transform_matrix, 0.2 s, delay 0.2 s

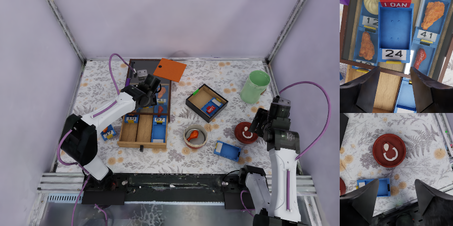R 186 -362 194, 61 -28 -75, -41 -91 0, 64. L 352 140 147, 64 14 -76, 20 -98 -1, 53. Camera -174 -3 966, 49 3 -87, 1 -100 -2
right matrix: 0.679 -0.413 0.607 0.186 -0.307 -0.911 -0.276 -0.362 0.667 0.001 -0.745 0.194; gripper: 0.064
left matrix: 0.744 0.199 0.638 0.352 0.146 -0.980 0.135 0.140 0.652 -0.008 -0.758 0.147; gripper: 0.053

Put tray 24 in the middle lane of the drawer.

right matrix: 0.640 -0.405 0.653 0.182 -0.287 -0.914 -0.287 -0.393 0.713 -0.004 -0.701 0.216
left gripper: 0.054
